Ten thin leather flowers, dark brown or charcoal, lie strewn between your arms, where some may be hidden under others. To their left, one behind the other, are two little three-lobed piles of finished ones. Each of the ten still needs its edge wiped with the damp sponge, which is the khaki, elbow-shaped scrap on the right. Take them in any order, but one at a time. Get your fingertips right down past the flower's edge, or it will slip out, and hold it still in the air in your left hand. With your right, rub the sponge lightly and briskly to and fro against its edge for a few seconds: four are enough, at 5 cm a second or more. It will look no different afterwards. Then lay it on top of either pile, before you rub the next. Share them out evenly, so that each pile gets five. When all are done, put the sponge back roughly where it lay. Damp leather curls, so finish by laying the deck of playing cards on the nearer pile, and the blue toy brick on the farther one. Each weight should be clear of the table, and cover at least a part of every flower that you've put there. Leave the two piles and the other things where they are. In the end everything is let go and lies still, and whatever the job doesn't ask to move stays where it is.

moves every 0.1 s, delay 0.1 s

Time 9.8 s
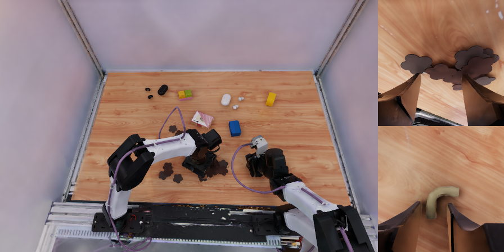C559 R552740348466562571590499544036 L506741340503600506554493584054

R498502498 L498508498
R499501498 L498507498
R499502498 L499507499
L499507499
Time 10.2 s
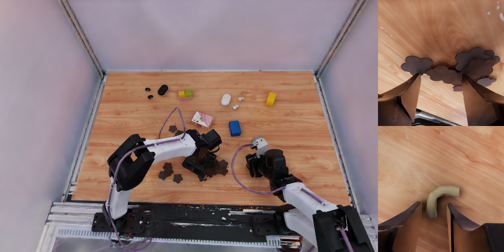C559 R552741348466562571590500543036 L506742340503600506554493584054

L499506499
L499504499
L499504499
L499503499
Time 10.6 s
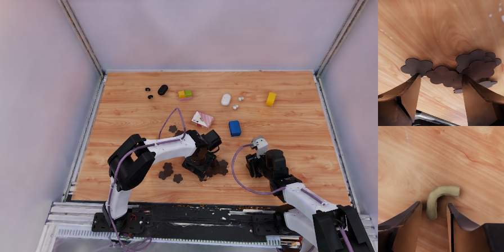C559 R552741348466561571590500543036 L506743340504600506554493584054

R499500499500500500464 L499503499500500500474
R499500499500500500464 L499503499499500501474
R500500500500500500477 L498503498499500501481
R500499500500500500490 L496503496499500502494
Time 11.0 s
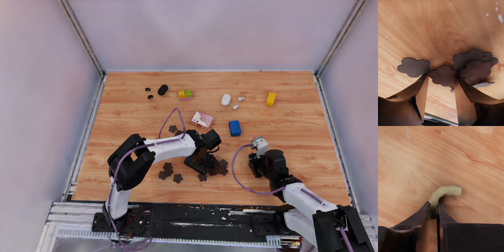C559 R552741348466561571590501543010 L507742341505600506553492584032

R500499500500500500491 L497503497
R500499500500500500491 L497503497
L497503498
R500489500 L497491498
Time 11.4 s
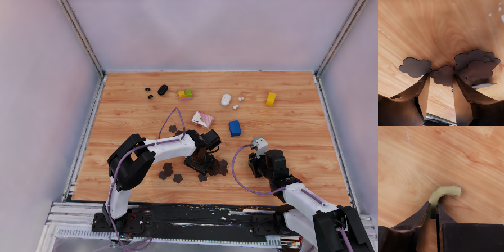C559 R552741348466561571590500543009 L506743340505600506553493584030

R499478500500499500491 L497479498
R486466498500496500491 L498470499500501502500
R473456499500492500491 L499462500
R461468496498491499491 L498459511500505500500
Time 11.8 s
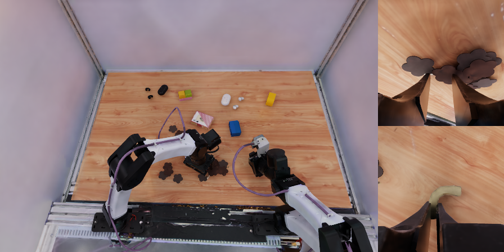C559 R550734348463558572589500546009 L506741340503600504553495584028

R460484493496493497491 L497460522500508499500
R466497492495497496491 L495463528500510499500
R467501496496498496491 L492472534499512499500
R465495502499500498491 L490483533497514501500
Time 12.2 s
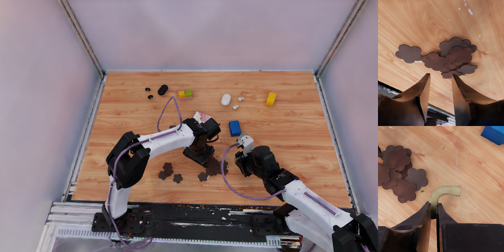C559 R535729344453560564581501559009 L506732347505600505556493583028

R464492506501500499491 L490490529496515502500
R460489509504499500492 L491490527496515501500
R461486513505500501492 L493487521497515500500
R463485514506500502492 L495485517497514500500
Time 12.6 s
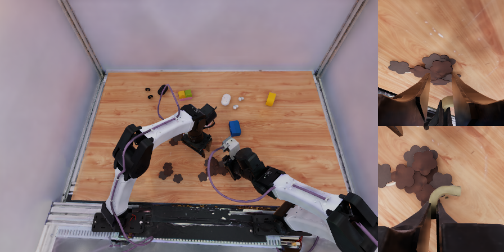C559 R524731341451565558577501564009 L503732358503600502563497577028

R468485515505501503492 L496486513497512500500
R479485515505502503492 L497488507498509500500
R482486517505502502492 L497489501498507500500
R484487518505501502492 L498488498499505499500
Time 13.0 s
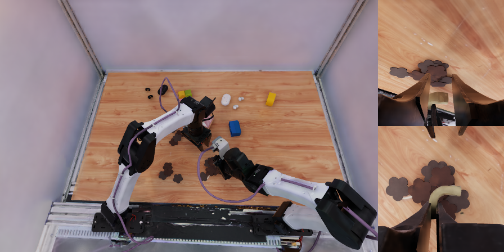C559 R516730342449564557575501566009 L502732363502600499570499571028

R483488518505500501492 L500487499500503499500
R484489516504500501492 L501487501500503498500
R484488515504499501492 L501488501
R484488515504498502492 L501489501
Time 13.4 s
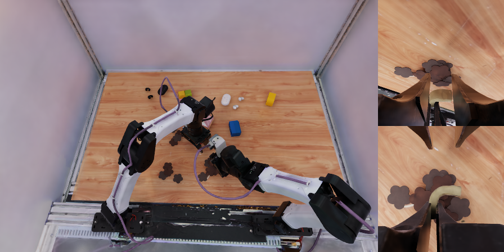C559 R513730344448564557575501567009 L502731362502600498571500570028

R484489514504498502492 L500492501
R485490513504498501492 L500495500
R487490512504498501492 L500496501
R489489511504498501492 L501497501
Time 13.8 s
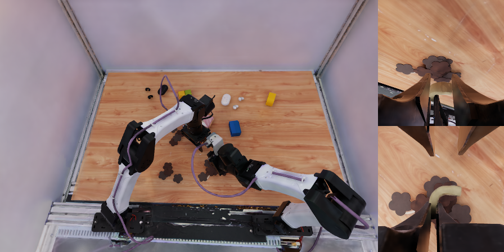C559 R511730346448564557574501567009 L502730362503600497573500569028

R491490509504498501492 L501498501
R492490508504499501492 L501498501
R492490509504499501492 L501498501
R492490509504499501492 L501498501
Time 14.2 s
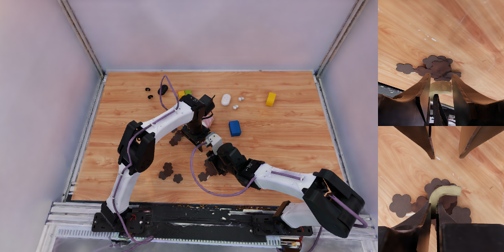C559 R510730346448563557574501567009 L502730362503600497573500569028

R493491508504499501492 L501498501
R496494505 L501498501
R499498502 L501498501
L501498501
